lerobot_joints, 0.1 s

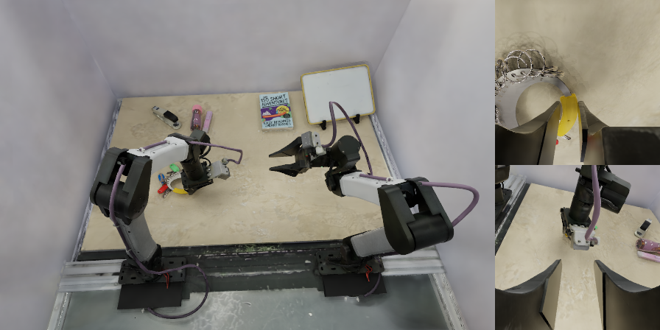R joints 13 82 29 67 -77 -1, 252 -76 228, 0 100 5, 97 -1 25, 36. L joints -23 105 65 -51 5 53, 272 203 27, -5 -7 -100, -97 -23 7, 19. Camera -149 13 879, 52 -2 -86, -4 -100 -1
{"right_j1.pos": 12.7, "right_j2.pos": 81.5, "right_j3.pos": 28.6, "right_j4.pos": 67.4, "right_j5.pos": -76.6, "right_j6.pos": -0.7, "right_grip.pos": 42, "left_j1.pos": -23.3, "left_j2.pos": 104.9, "left_j3.pos": 65.0, "left_j4.pos": -50.7, "left_j5.pos": 4.9, "left_j6.pos": 52.9, "left_grip.pos": 22}

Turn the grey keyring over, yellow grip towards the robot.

{"right_j1.pos": 12.7, "right_j2.pos": 81.5, "right_j3.pos": 28.6, "right_j4.pos": 67.4, "right_j5.pos": -76.6, "right_j6.pos": -0.7, "right_grip.pos": 42, "left_j1.pos": -24.0, "left_j2.pos": 103.9, "left_j3.pos": 62.5, "left_j4.pos": -49.9, "left_j5.pos": 5.8, "left_j6.pos": 51.2, "left_grip.pos": 0}
